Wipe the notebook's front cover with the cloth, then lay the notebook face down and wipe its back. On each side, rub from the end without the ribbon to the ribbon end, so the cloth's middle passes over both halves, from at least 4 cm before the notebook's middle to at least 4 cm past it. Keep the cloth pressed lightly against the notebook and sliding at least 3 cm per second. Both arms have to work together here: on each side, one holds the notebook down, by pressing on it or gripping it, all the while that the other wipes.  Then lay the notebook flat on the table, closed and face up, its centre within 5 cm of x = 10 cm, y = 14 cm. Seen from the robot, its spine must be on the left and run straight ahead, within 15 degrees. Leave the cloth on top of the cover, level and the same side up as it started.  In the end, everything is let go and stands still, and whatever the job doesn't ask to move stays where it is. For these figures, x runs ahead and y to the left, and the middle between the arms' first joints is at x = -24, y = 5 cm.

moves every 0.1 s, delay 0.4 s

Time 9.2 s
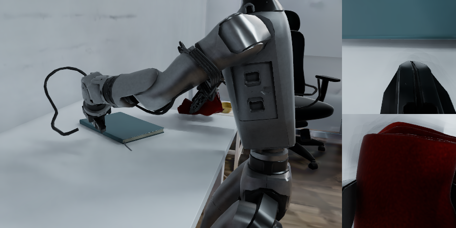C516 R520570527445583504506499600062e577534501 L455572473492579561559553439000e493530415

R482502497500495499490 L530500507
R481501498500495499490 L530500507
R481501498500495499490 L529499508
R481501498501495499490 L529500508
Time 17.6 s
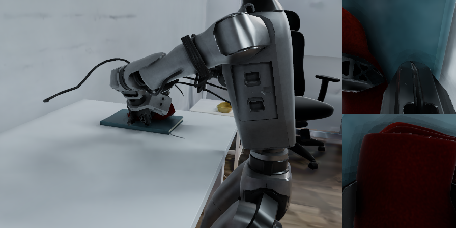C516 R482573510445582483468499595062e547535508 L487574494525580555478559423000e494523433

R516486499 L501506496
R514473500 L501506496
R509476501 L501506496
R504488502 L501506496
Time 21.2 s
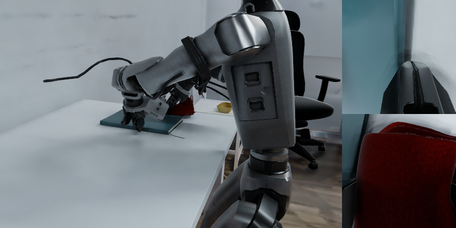C516 R497576534444582508514500599062e556537506 L481577489510589544472545415000e493525429

R497505484494496500490 L516491518508503496500
R497505484494496500490 L516491517508503496500
R497505484494496500490 L516491517508503497500
R497505484494496500490 L516491517508503497500
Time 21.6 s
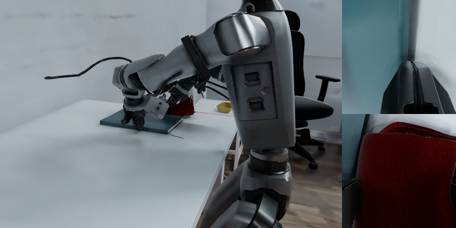C516 R497576534444582509515499599062e556537506 L481577490510590543471544415000e494524432

R496505483494496500490 L516491517508503496500
R496505483494496500490 L516491517508504496500
R496505483494496500490 L516491517508504496500
R496505483494496500490 L516492516507503496500
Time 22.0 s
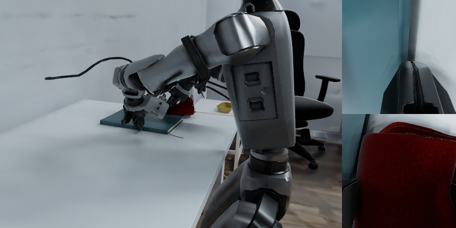C516 R497576534444582510515499599062e556537506 L481577490509589544472545415000e494524432

R496505483494496500490 L515491516507503496500
R496505483494496500490 L516491517507503496500
R496505483494496500490 L517487519508504496500
R496505483494496500490 L518482522509504496500
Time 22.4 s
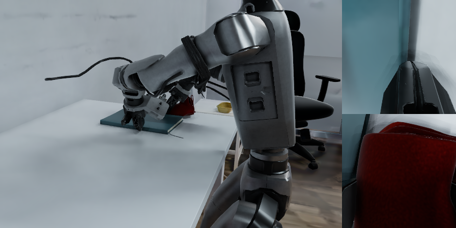C516 R497576534444582510515499599062e556537506 L481577490509589544472545415000e494524431

R496505483494496500490 L518474521510504495500
R496505483494496500490 L518466521512504495500
R496505483494496500490 L518459522516503493500
R496505483494496500490 L518456523519503492500
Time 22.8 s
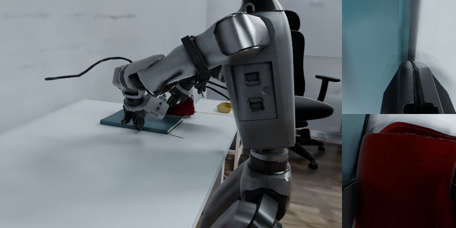C516 R497576534444582510515499599062e556537506 L481577490509589544472545415000e494524431

R495505482493495501490 L517456524522503490514
R495505481493495501490 L517457524524503490509
R495504481493495501490 L516460526527502489517
R494504480493495501490 L517461528530502489512
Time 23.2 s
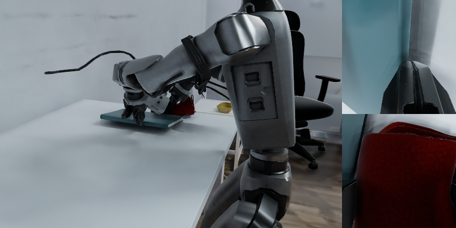C516 R498576535445583510516498599062e556537507 L481572491510588547472548417000e493524429

R495504482493495501490 L517465531533502488513
R495504484494495501490 L519469532533503489508
R494504485494495501490 L518474530531504490511
R494503486494495501490 L517479527528503491508
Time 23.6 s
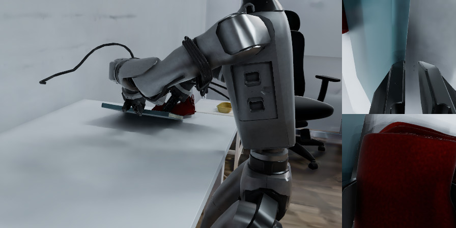C516 R498576536445583512517497599062e556537507 L481564493514577562478563426013e492525424

R494503488495496501490 L516479524519503493519
R494502490496496501490 L512478520512502496515
R494502489496496501490 L510479514506502498522
R494502489496496501490 L507479510504501499516
